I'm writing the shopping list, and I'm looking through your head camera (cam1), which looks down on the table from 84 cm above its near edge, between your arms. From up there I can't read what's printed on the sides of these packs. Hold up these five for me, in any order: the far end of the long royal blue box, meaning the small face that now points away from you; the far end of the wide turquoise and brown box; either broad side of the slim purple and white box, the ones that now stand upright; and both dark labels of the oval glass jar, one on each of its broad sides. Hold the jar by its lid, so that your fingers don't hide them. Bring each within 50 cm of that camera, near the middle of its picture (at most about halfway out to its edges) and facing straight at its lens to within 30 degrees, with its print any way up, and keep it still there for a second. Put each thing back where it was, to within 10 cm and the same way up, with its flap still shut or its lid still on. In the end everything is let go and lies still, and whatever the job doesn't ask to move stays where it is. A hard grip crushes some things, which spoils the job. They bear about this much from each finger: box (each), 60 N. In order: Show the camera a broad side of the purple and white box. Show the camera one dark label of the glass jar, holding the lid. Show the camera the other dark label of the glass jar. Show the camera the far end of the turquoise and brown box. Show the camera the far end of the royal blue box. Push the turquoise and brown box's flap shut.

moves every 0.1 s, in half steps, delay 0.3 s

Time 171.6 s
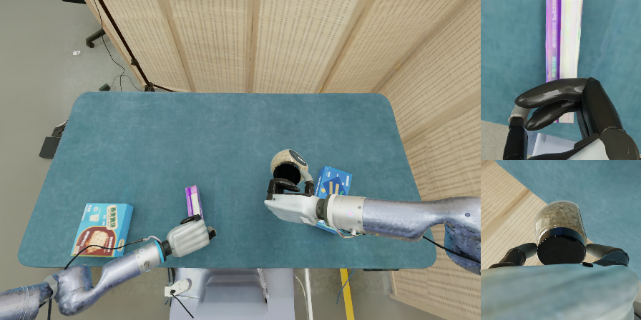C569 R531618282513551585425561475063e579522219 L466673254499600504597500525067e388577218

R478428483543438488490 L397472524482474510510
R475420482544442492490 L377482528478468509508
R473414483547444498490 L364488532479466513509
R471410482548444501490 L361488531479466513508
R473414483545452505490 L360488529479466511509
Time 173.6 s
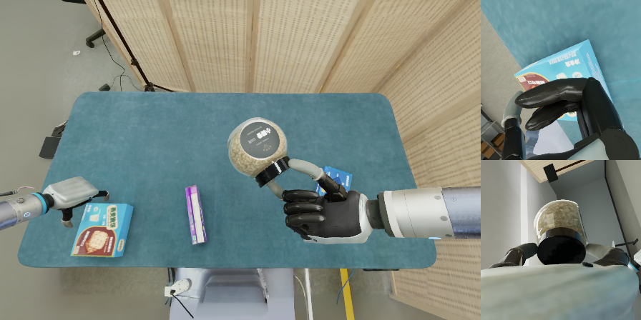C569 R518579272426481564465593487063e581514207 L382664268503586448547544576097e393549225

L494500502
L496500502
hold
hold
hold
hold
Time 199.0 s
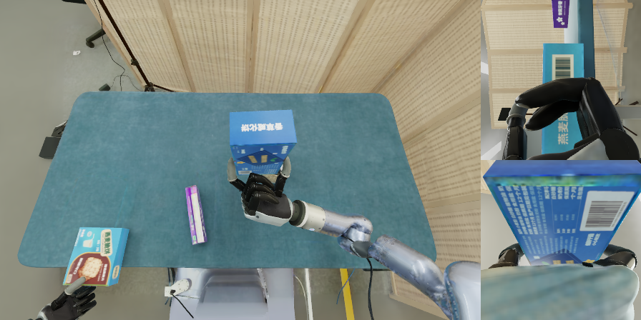C569 R511596284494438578400505497095e588589225 L389679220542500591500600500075e380583198

hold
hold
hold
hold
hold
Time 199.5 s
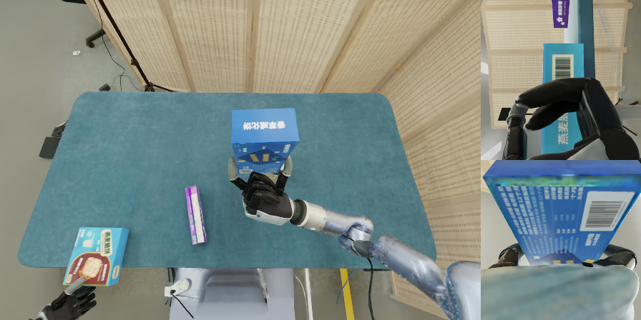C569 R512595285495438578400505497095e588588225 L389679220542500591500600500075e380583197

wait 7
R498490501509502501490 L495500489
R499480503517502499490 L491500478
R495462504532504499490 L483498459
R492448506547506498490 L481494449498504501500
R490440507549508499490 L495468457488520507500
R490440507549508499490 L511440476479534513500
R492456506536504498490 L512434512479532513500
R493470503525502498490 L514446529483526511500
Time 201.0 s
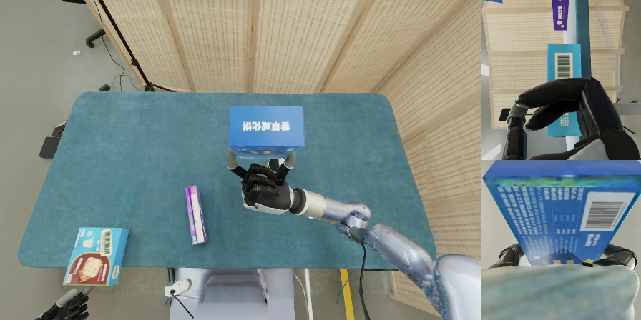C569 R512585286497419558400506503095e584589228 L386678211546503589498600498076e380582194

R494490500513502499490 L513470547492516506500
R496498500 L508490560497506503500
R498504501 L508500564
R501504502 L507498569
R502504504 L507500567
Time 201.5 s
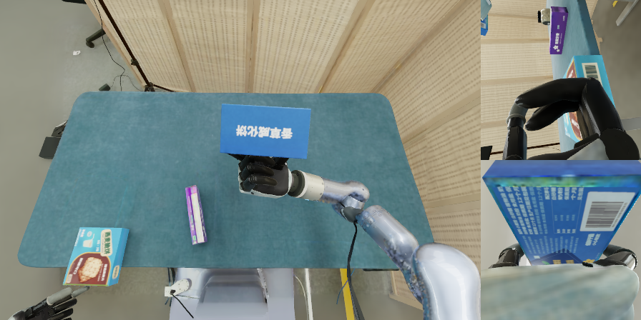C569 R510577287498407537400505508095e577589232 L389666215562519576488598486076e383565212

R499504503 L507500562
R499504503 L505500548
L505500537
L503498512
L503494497
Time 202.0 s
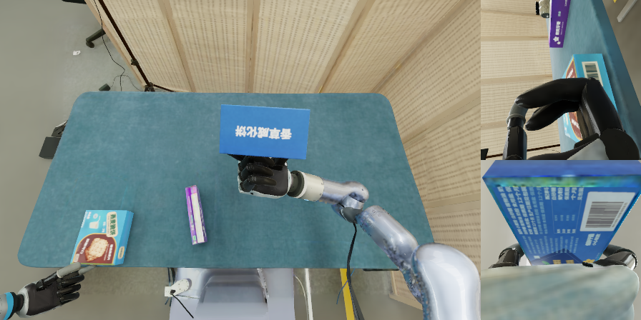C569 R510577287498407537400505509095e577589232 L390666230562519576487598485076e387564219

L492488475501500497506
L482482462499498498506
L452470453500498500513
L430458452500500500512
L418456454499500503515
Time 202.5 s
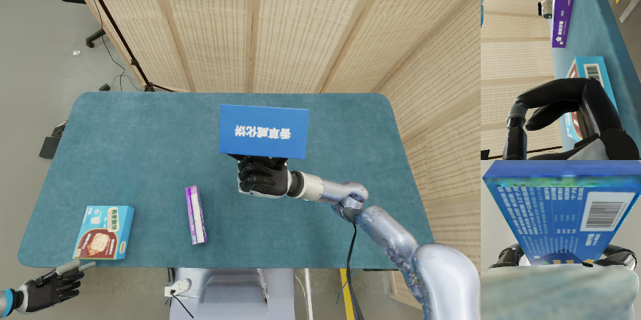C569 R510577287498407537400505509095e577589232 L389665229563518575488598486077e386564219

L421456462500500500512
L442468475502500499511
L462480477500502500507
L486490493499500498505
L497498499
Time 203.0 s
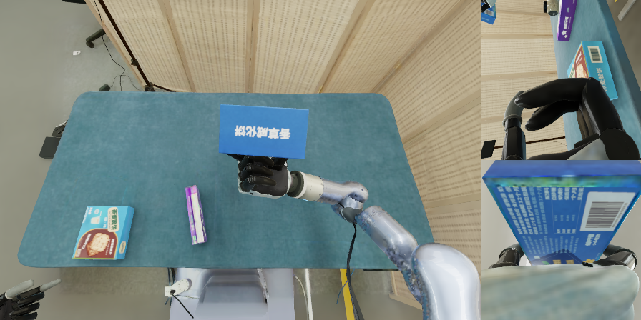C569 R510577287498407537401505509095e577589232 L372655219562519576487598486094e380565207

L504500500
hold
hold
hold
hold
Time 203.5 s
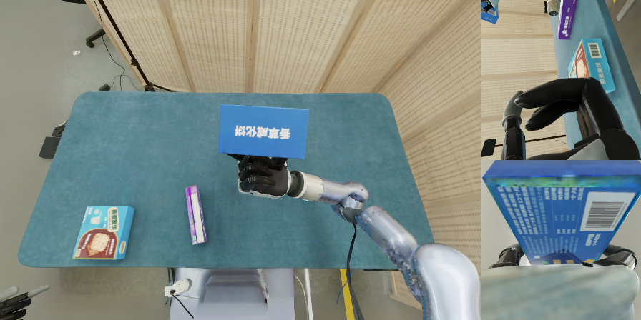C569 R510577287498407537401505509095e578588232 L369653217563519576488598485096e378567202

R509510501496500491490
R515518500491502484490
R536538502483504466490
R549556503474506450490
R563570506467506438490
R566574502464506435490
R568574502458504437490
R566572502454502441490
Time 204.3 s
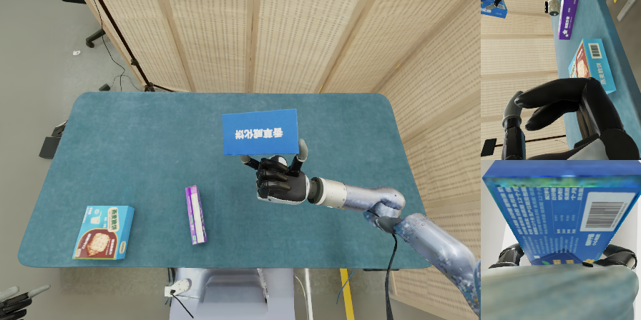C569 R517586288475418551406533507095e590576228 L369653217563519576488598485096e378567202

R561568500450502449490
R560566498446506455490
R560566498445514467490
R558562499443522474490
R558564497444534485490
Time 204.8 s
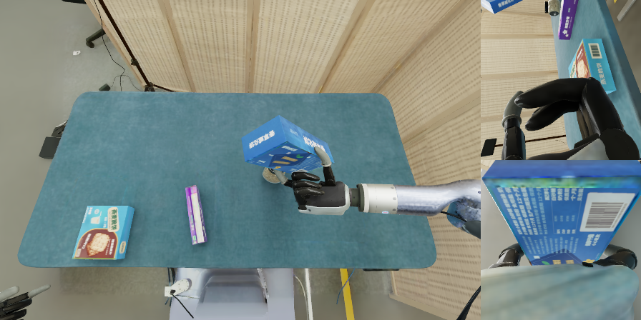C569 R534606288448469579434573485095e594551224 L369653217563519576488598486096e378567202

R558560497446540490490
R558562499450548500490
R558560504454552504490
R556560500457554512490
R554556499462554514490
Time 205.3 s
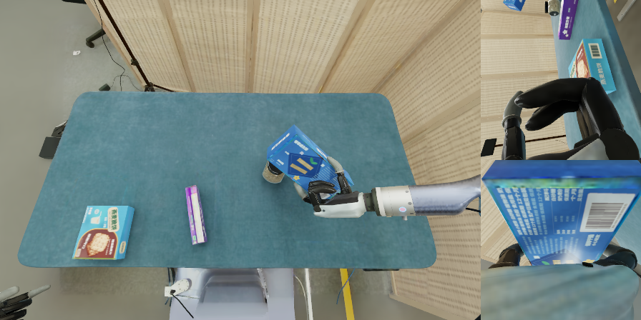C569 R549624288472524593437568464095e591545226 L369653217563519576488598485096e378567202

R554556499465556519490
R556560498466558523490
R559560497469560528490
R559558497470562532490
R559558497475560539490
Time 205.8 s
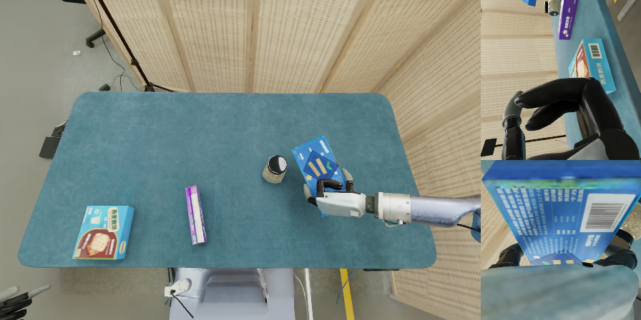C569 R563639288511557582414547479095e594551224 L369653217563519576488598485096e378567202

R558556497479558542490
R549556492483552542490
R538552493489546540490
R522552486494530526490
R510550483498518516490
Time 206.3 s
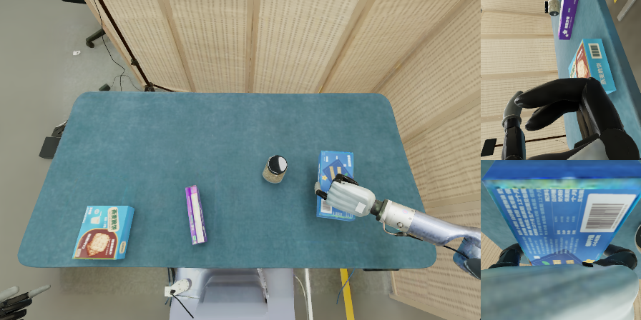C569 R579654286525581554403516520095e600567219 L369653217563519576488598485096e378567202

R493546479499508509490
R489542479
R488534481
R491528484
R493518490
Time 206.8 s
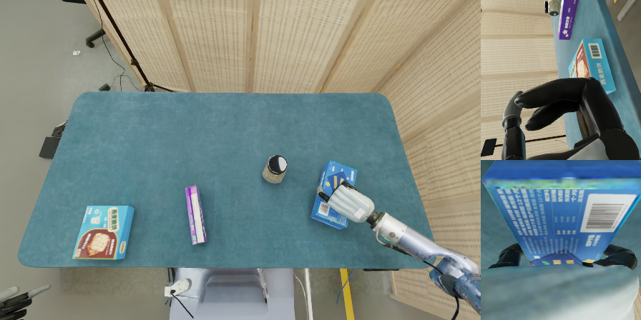C569 R583668282521587545408501540095e601584212 L369653217563519576488598485097e378567202

R494514492
R498508494498498501514
R498506496498498501513
R498502496500498500512
R497500497
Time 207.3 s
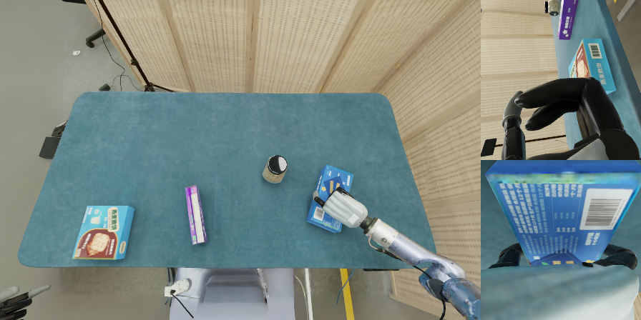C569 R581673280520587545408501540095e600589211 L369653217563519576488598485097e378567202

R498494496
R498486496
R502466499
R503450501
R512426493499510498500
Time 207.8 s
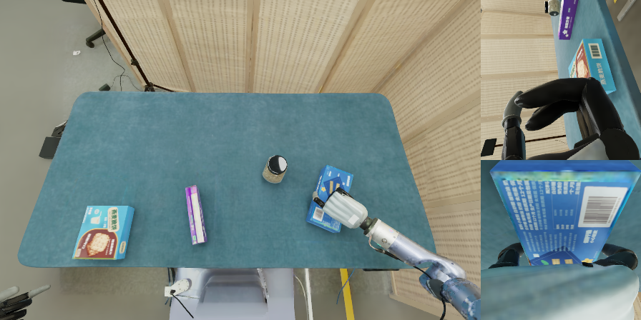C569 R581672279519587546408500539097e600588210 L369653217563519576488598485097e378567202

R517410480499520498500
R528406469500530500500
R531410461497536499500
R527436467497528499500
R519458479498518501500
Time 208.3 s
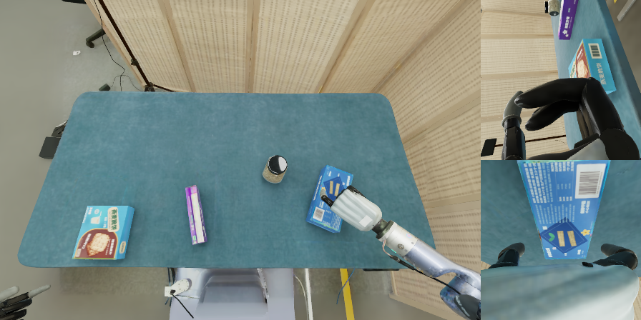C569 R582655276523587544412500547097e607568209 L369653217563519576488598485097e378567202

R512484488499510498500
R505496496
hold
hold
hold
